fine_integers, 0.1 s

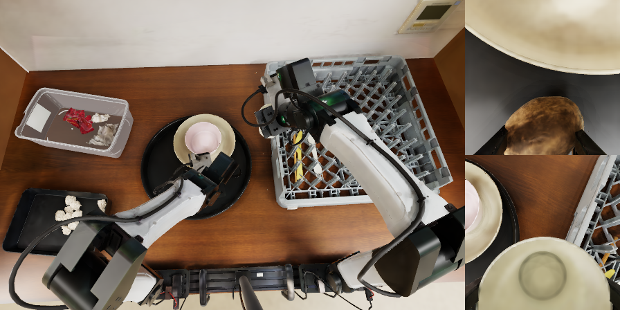R 402 -90 216, 46 21 -86, 41 -91 0, 75. L 265 107 42, 32 13 -94, 19 -98 -7, 41. Camera 69 27 794, 37 -1 -93, -4 -100 0
40190,-8978,21611,-28646,-6187,-7813,7542,26545,10723,4246,-29864,-2732,-5080,4135

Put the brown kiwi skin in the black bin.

40175,-8974,21583,-28649,-6187,-7805,6144,27779,10605,9487,-30222,-3028,-5910,2302
